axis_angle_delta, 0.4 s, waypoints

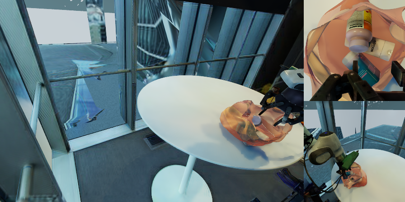R 425 -75 120, 30 -4 -95, -93 -25 -28, 57. Camera 226 562 449, 76 -41 -51, -44 -89 6

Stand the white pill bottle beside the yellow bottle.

position: 1.4 -0.5 -0.1; rotation: 0.02 -0.32 -0.95 1.3; gripper: 5.7
